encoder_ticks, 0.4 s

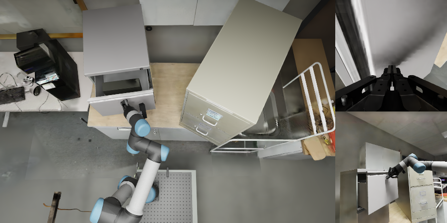R joints -202 -107 95 -115 -45 64, 527 122 591, 66 51 -56, -61 -8 -79, 1. Camera 120 -141 1720, 30 0 -95, 0 -100 0
-249,831,3126,742,1541,2779,1

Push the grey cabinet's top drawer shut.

-214,898,3082,692,1520,2817,0
